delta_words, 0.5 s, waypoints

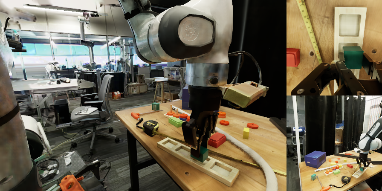R 138 218 327, -1 100 0, -75 -1 -66, 32. Camera 261, -1 21 98, 100 3 0

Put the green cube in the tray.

R right 4 down 14 away 1 tipaway 0 close 32
